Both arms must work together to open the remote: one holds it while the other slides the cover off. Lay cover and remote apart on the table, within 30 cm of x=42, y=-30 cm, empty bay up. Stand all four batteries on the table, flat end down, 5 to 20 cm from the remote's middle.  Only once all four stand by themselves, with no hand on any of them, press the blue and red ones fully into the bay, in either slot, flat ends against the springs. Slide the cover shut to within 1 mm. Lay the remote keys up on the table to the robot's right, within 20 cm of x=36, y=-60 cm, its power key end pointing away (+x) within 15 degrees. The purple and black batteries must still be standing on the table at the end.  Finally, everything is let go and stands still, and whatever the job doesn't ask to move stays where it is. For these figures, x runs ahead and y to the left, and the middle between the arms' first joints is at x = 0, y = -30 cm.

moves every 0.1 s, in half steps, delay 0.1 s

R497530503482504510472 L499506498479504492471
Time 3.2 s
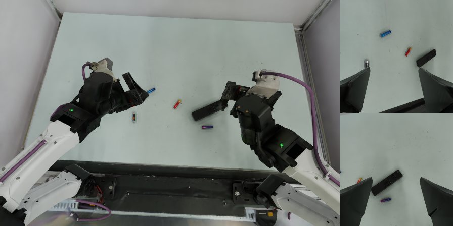C569 R557655324513539591598509483091 L473670330534565568586449506092

R493562504464506521472 L499514496456508486471
R484592511442516538480 L504512499429510473480
R475598514432526553500 L513500502417510460500
R461586518431538564500 L525490499412508449500
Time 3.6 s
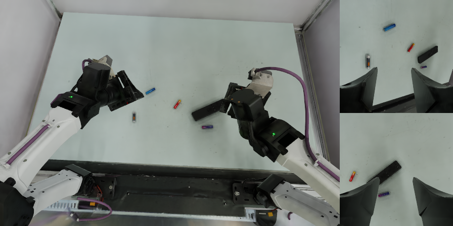C569 R558669325514561578596511474064 L471674333540578549582446519064

R456582515433546568500 L529488493408506444500
R455578511434556565500 L531484491408502437500
R457572511435562563500 L530478495410496435500
R458564512439566556500 L529476498411490432500
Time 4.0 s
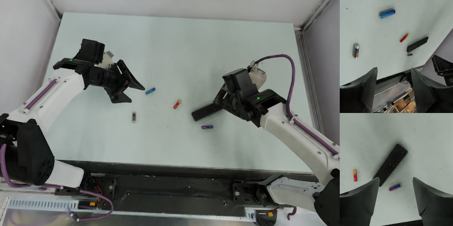C569 R553684327510587548581521446064 L474677336560579515567441545064

R461558516442568551500 L528472502415486431500
R467546514450564542500 L526470505419482430500
R470538513456558536500 L523468506422478433500
R478522509466548527500 L519466509430476439500
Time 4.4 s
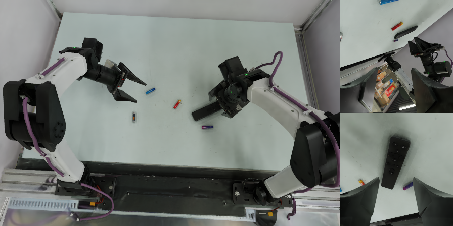C569 R548695330502598521557516420064 L477679338579561493546448572064

R480512510473540521500 L517462514440476445500
R488498510483528513500 L512462513451480454500
R493492506490518509500 L507468510458482462500
R499488504495512506500 L504474505471488471500
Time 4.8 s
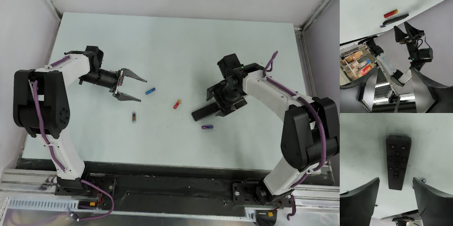C569 R546698331497599511545512411064 L479678339590543489530460587064

R501486504497510503500 L501478504479490479500
R504488505497508503500 L499482502485494484500
R504488505496508501500 L496484501488494487500
R504488505498506501500 L496486501490496488500
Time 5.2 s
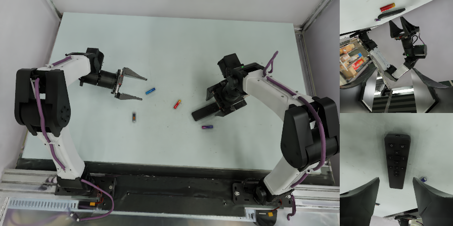C569 R546698331496599511542511410064 L480677339592538489526463589064

R501492504 L496486501491496490500
L498490499491498492500
L499494498492498494500
L499496496493500496500
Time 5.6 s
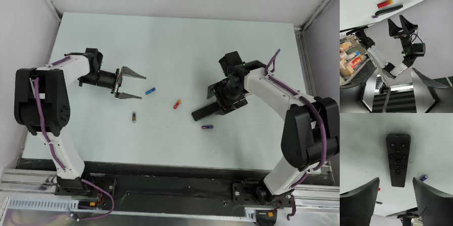C569 R546697332496599510541511409064 L479676340593534490523464590064

hold
hold
hold
hold
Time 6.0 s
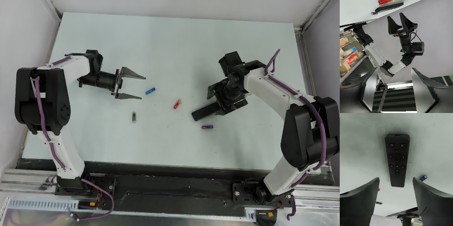C569 R546697332496599510541510409064 L479675339594533489523467592064

hold
hold
hold
R500514500495500497500
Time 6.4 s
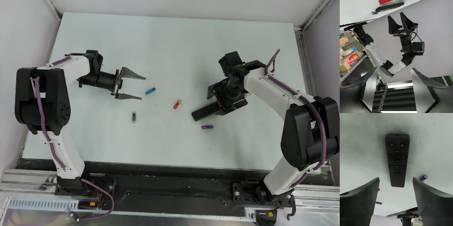C569 R546697332496599510541510409064 L479675339594533488523467592064

R500526500491500497500 L501498504
R500528500491500497500 L501498504
R501528496490500495500
R503520495493500496500
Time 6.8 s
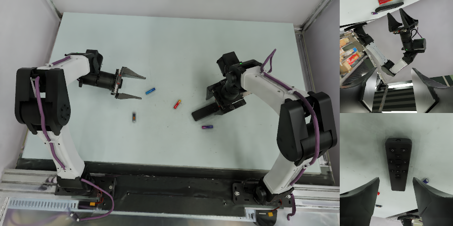C569 R546701332497600506541506409064 L479675339594533489523466591064

R501518496493500496500
R501518496493500496500
R502520493493500496500
R502518493493500496500
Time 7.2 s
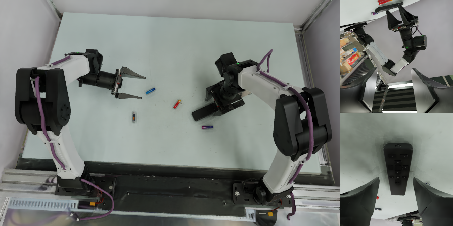C569 R546704333498600503541503409064 L479675339594533489523466591064

R502516493494500495500
R502510493
R502504493
R501502496
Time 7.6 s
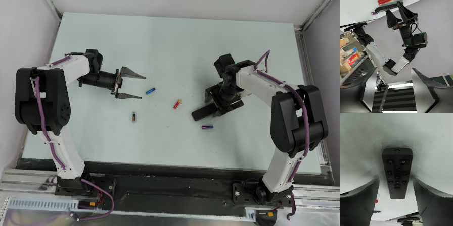C569 R546706332499600501541501409064 L479675339594533489523466591064

R501500496
R501502496
R501502496
R502502493
R502502493
R503502495
R503502495
R501500498
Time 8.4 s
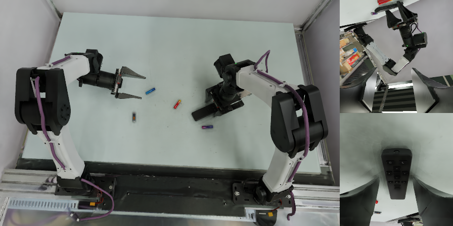C569 R546706332500600501540501408064 L479675339594533489523466591064

R501500498
R501500498500500500460
R499500498500500500460
R499500498500500500460
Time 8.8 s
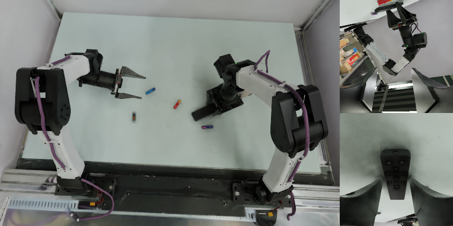C569 R546706332500600500540500408038 L479675339594533489523466591064

R499500498500498500463
R500500500501500502463
R499500498500500500463
hold
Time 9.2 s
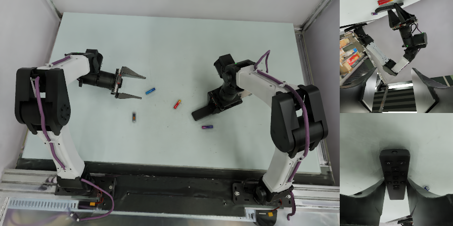C569 R547706332501600500540500408038 L479675339594533489523466591064

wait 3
R499482498 L524484495509500502500
R499462498500498500490 L548466492517502501500
R485438498506478507490 L560452478515502500500
R470414503516456512490 L567438466508500498500
R449406517533430519490 L549452467498496499500
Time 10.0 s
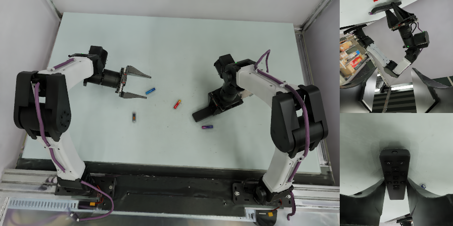C569 R547703331501600499544499410038 L487670337593534489525461589064

R432406524545412524490 L534468473487494500500
R428418523549402525490 L519486486487494500500
R428428523552396522490 L510498491490496501500
R431434520554394520490 L503502491
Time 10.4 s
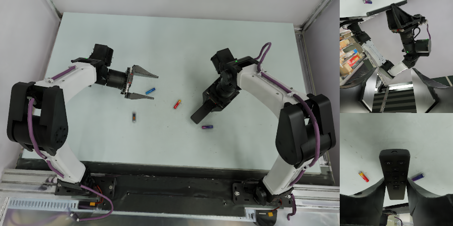C569 R539693331490599513575516436038 L491666335594533490522466591064

R431436514555394517490 L503500489
R434438511558394514490 L503500489
R434438509560394513490 L502500487
R434436511566396512490 L501498489
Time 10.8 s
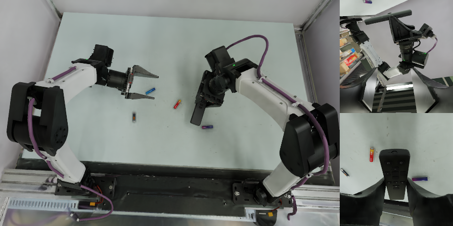C569 R531687331476594525594529482038 L491667334594534490522467592064

R433434514568398511490 L500496494
R432432516574400509490 L499496498
R430428519576400509490
R428428519579402508490
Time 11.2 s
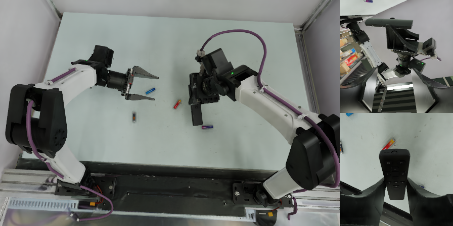C569 R524682330461586533590529532038 L491666334594534490522466592064

R428424519582404509490
R428422517586406508490
R428420517590408507490
R432420516590412507490
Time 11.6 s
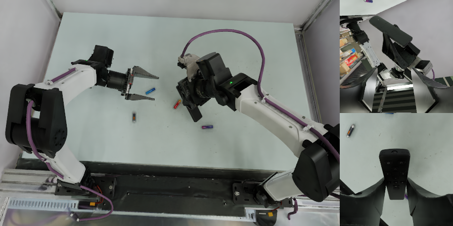C569 R517677330446576537567512573038 L491666334594534490522466592064

R433422514588416507490
R441428513579426508490
R447432510573436508490
R455440509561448507490
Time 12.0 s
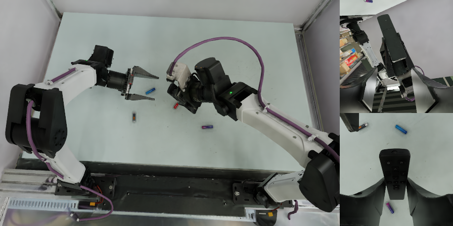C569 R512673330435566537539487591038 L491666334594534490522466592064

R462444505552456507490
R469448507539468511490
R473452506531476512490
R475454505523482514490
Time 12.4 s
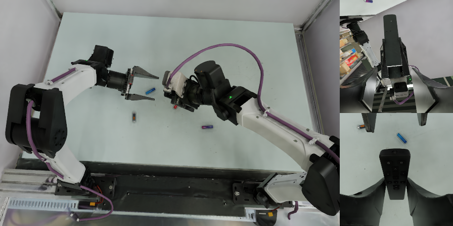C569 R510672330432563536526474593038 L491666334594534490522466591064

R475454507521486515490
R476456505519488515490
R476456505517488516490
R478458504515490514490
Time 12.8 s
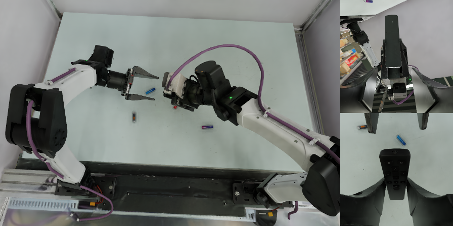C569 R509670330429561536523471593038 L491666334594534490522466591064

R481468506512492511490
R487482506508496506490
R493494504
hold
